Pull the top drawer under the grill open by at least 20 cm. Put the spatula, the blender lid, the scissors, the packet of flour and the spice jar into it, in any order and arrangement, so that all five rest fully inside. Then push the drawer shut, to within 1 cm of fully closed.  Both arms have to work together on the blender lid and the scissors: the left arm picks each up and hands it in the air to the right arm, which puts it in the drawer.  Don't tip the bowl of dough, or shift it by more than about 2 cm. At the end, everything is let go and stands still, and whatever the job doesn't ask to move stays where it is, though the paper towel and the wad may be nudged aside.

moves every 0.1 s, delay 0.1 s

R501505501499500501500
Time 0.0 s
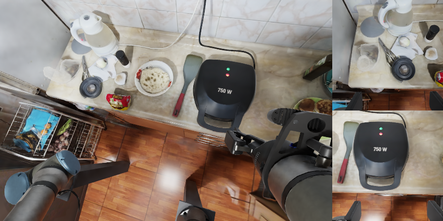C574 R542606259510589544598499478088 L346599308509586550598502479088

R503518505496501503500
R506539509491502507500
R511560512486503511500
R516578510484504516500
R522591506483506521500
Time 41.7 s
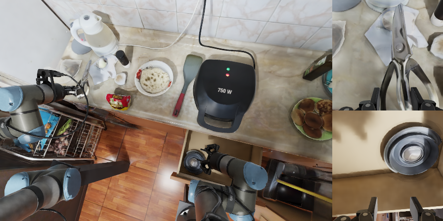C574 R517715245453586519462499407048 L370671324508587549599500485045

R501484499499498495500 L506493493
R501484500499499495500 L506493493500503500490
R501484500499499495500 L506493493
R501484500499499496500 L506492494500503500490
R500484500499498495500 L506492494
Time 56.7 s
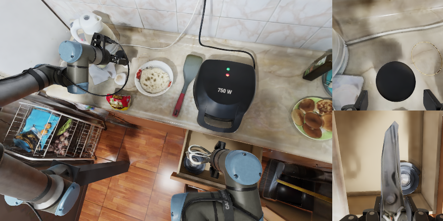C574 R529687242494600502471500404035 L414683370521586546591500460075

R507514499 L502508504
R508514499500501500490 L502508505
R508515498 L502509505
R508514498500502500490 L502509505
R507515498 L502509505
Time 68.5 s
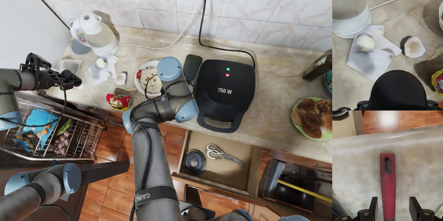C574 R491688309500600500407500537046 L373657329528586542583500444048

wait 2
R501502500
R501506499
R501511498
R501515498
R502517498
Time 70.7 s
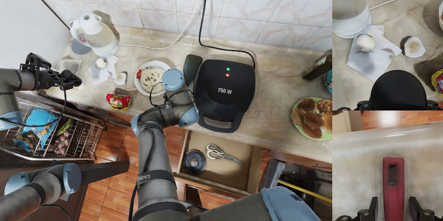C574 R492703308500600500407500536045 L373657329528586542583500444048

R500502500500500500460
R500502499500500500471
R500502499500500500471
R500501499500500500471
R499498498499498500490
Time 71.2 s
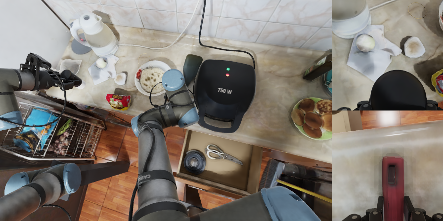C574 R492703308500600500407500536029 L373657329528586542583500444048

R498496497499497500490
R496492496500495500490
R495489497501494500490
R496486497500495500490
R498485498500497500490
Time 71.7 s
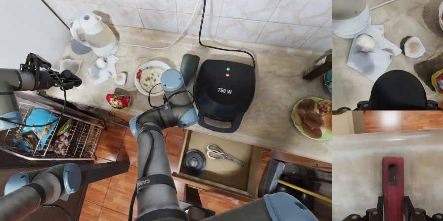C574 R491701306500600500405500530029 L373657329528586542583500444048

R498483499
R498483499
R498483499
R498482499
R498482499
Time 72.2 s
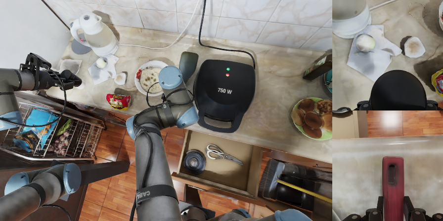C574 R490694305500600500404500528029 L373657329528586542583500444048

R498482499
R498482499500499500490
R498482499500498500490
R498482499501495500490
R498483498501493500490
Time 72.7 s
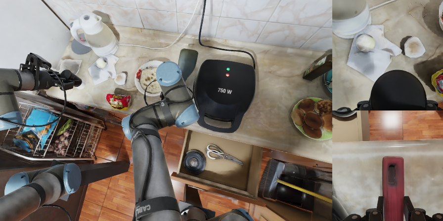C574 R490686304500600499404500527029 L373657329528586542583500444048

R499482498501492500490
R499483497500492500490
R498482498501492500490
R498483498501491501490
R498482498501492501490
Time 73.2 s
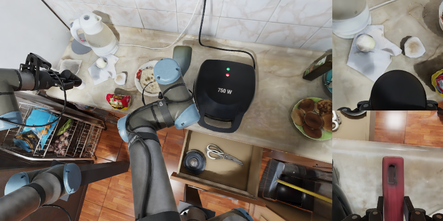C574 R490679303500600500401500515029 L373657329528586542583500444048

R499482498500492501490
R499485499500493500490
R498488499501494500490
R499493500501497500490
R499496500
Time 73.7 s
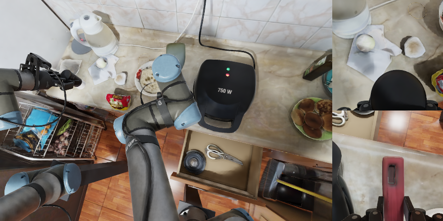C574 R489673302500600500400500504029 L373657329528586542583500444048

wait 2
R501499499500499500490
R504500493500496500490
R508501484500491500490
R513503475501487500490
R517504469501483500490
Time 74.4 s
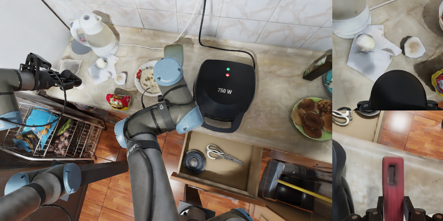C574 R491673299500600501400500496029 L373657329528586541583500444048

R521507462501479500490
R523509457500476499490
R524512452501474499490
R525514450501473499490
R526516448501472499490
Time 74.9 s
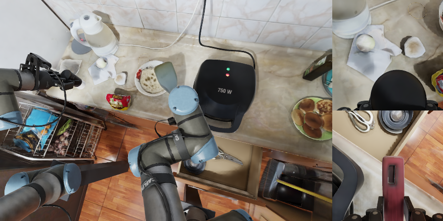C574 R501677280500600502408501461029 L373657329528586541583500444048

R526518448501472499490
R524520448501473499490
R523522450501474499490
R521522453501475499490
R519521458501477499490
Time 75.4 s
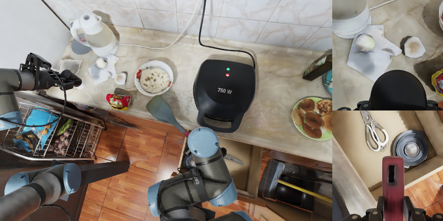C574 R513686256501600503433503426029 L373657329528586541583500444048

R516519463501480499490
R512517470501484499490
R509513477500488499490
R506508486500493500490
R503504494500497500490
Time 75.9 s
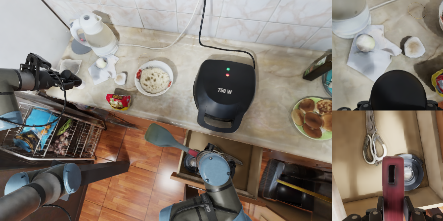C574 R519694242501600504455505411029 L373657329528586542583500444048

R501502498
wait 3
R502501501
R507502503500499500490
R516505505499498500490
R525508507498497501490
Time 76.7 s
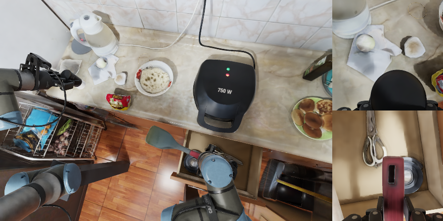C574 R521695241501600505457505410029 L373657329528586542583500444048

R534513508498497501490
R542517507498496502490
R548520504499496502490
R552523501499495502490
R554526496499495502490
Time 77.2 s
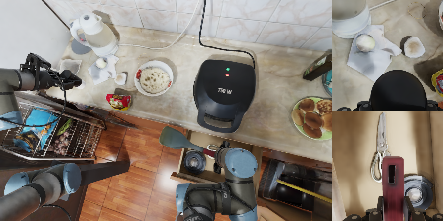C574 R539702244499600502463501407029 L373657329528586542583500444048

R554528492499495503490
R552528487500496503490
R547527485501497503490
R540524485501497502490
R530519487
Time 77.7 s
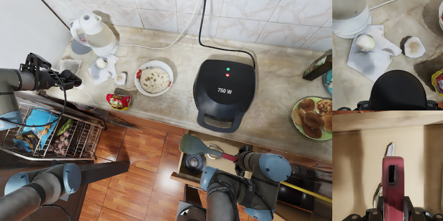C574 R562714240495600501469500405029 L373657329528586542583500444048

R518512491
R508505496
R502501500
hold
hold
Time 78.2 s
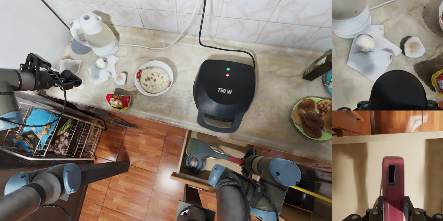C574 R568719237494600502470500405029 L373657329528586542583500444048

hold
R500503500
R501507501
R501512501
R502514501
R502516502
R502516502
R501516502
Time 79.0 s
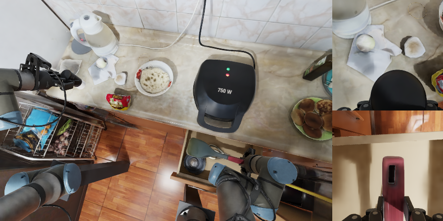C574 R569724237494600502470500405029 L373657329528586542583500444048

R501515502
R501516502
R502516502
R502516502
R502516502
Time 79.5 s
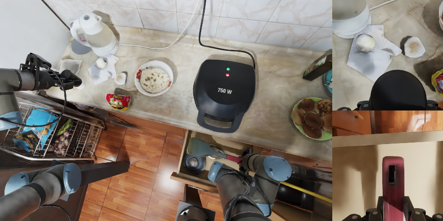C574 R569731238494600502470500405029 L373657329528586542583500444048

R501516502
R501516502
R501516502
R501516503
R501515503
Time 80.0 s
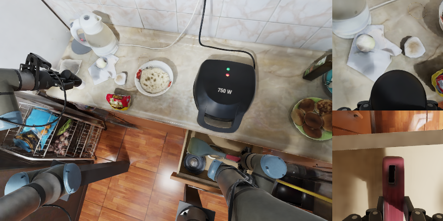C574 R570739239494600502470500405029 L373657329528586542583500444048

R501515502
R500513501
R500511501
R500508501
R500507501
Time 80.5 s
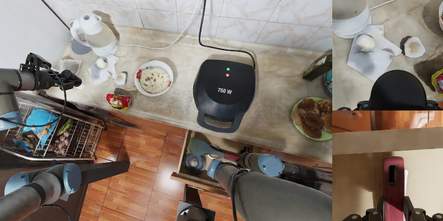C574 R570745240494600502470500405029 L373657329528586542583500444048

R500504500
hold
R500500500501500500514
R500500500501500500513
R500497499500500500513
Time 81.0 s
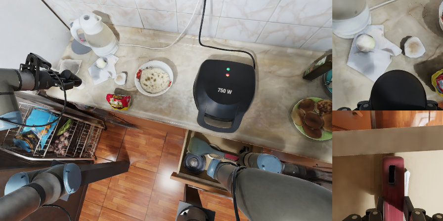C574 R570746240494600502470500405032 L373657329528586542583500444048

R500493499499500500507
R500487499
R500485500
R500483499
R500484499
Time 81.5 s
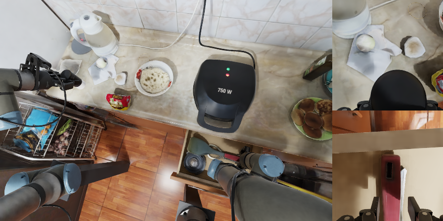C574 R570742240494600501470500405042 L373657329528586542583500444048

R500483498
R499484497
R500483497
R500483497
R500483497
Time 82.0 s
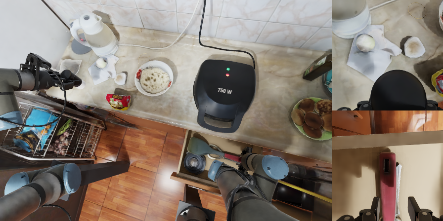C574 R570734239494600501470500405042 L373657329528586542583500444048

R499484496
R499484496501500500540
R499484495501500500540
R499484495501500500540
R499484494500500500531
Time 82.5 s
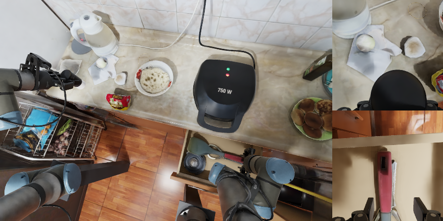C574 R569727237494600502470500405063 L373657329528586542583500444048

R499484494500500500518
R499484494500500500505
R499487495
R499489497
R500494498
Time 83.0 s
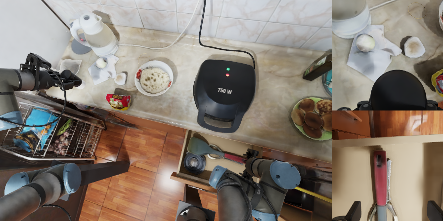C574 R569721234494600502470500405087 L373657329528586542583500444048

R500497499
hold
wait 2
R499495503
R496481509500499498500
R491462517499499495500
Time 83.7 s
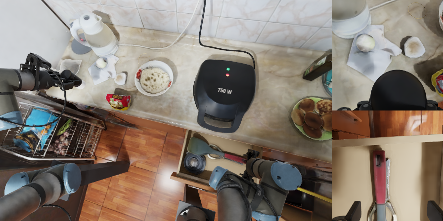C574 R568719234494600502470500404087 L373657329528586542583500444048

R486445521499499493500
R481435520500500492500
R478432514501500492500
R478436507502500492500
R481448502502500493500
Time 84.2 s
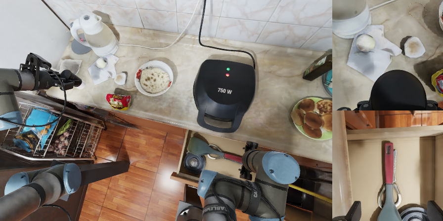C574 R561693241505600501471503404087 L373657329528586542583500444048

R488466499501500496500
R495485500
R499496500
hold
hold
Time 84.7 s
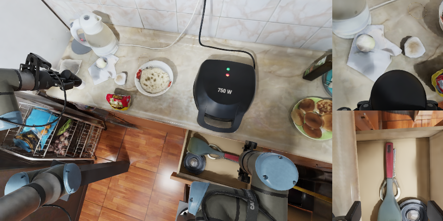C574 R557682241510600502471505404087 L373657329528586542583500444048

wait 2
R497498507
R488493526501499500500
R473486553501498501500
R454480578501497502500
R432478596500496503500
R407478606500496503500
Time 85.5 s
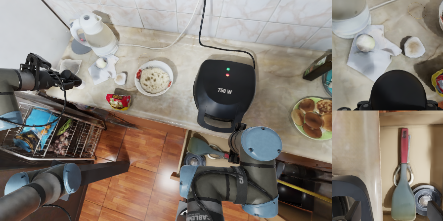C574 R545676262508600504474506404087 L373657329528586542583500444048

R381482607499495503500
R417490566499497502500
R404495559499497502500
R380498556499497502500
R392499549499497502500
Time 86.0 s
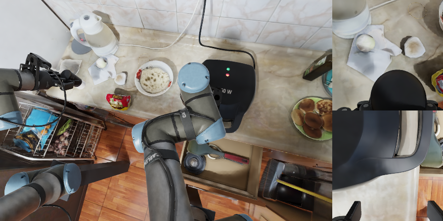C574 R500670299504600504479504402087 L373657329528586542583500444048

R391503533498497502500
R378506523498497502500
R391505520499497501500
R405509506499498500500
R408510500498498500500
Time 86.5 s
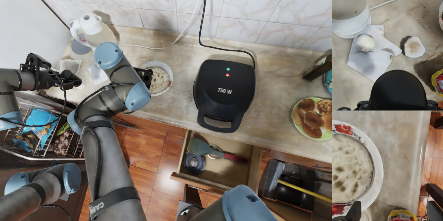C574 R448671314501600502484502401087 L373657329528586542583500444048

R392511496498497501500
R435509494
R472505496
R494502499
hold
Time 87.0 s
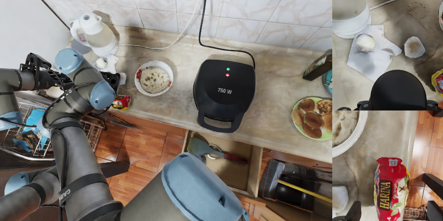C574 R417674312500600500487500401087 L373657329528586542583500444048

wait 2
R499504500
R499507500
R498511500500499500500
R498514499500498500500
R497516499
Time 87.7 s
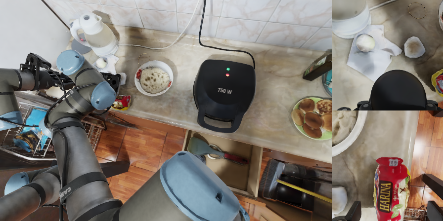C574 R417676312500600500487500401087 L373657329528586542583500444048

R497517499500498500500
R498515499
R498514499
R499512499
R499512499
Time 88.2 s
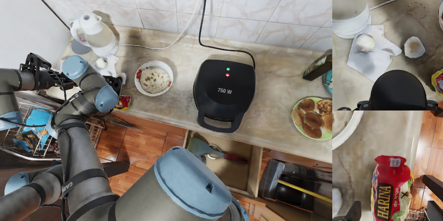C574 R416683312500600500489500401087 L373657329528586542583500444048

R500511500
R500511500
R500511499
R501511499
R501512499
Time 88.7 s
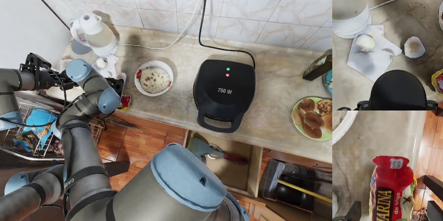C574 R416687312500600500489500401087 L373657329528586542583500444048

R500512500
R500511500
R500511500
R501511499
R501511499
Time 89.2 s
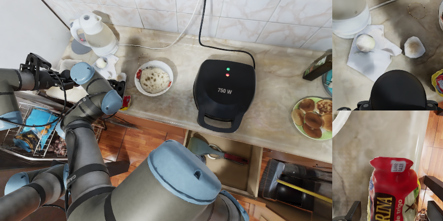C574 R416692312500600500489500401087 L373657329528586542583500444048

R500509499500499500460
R500507500500499500460
R500504500500500500460
R501502499500500500460
R501502499500500500460
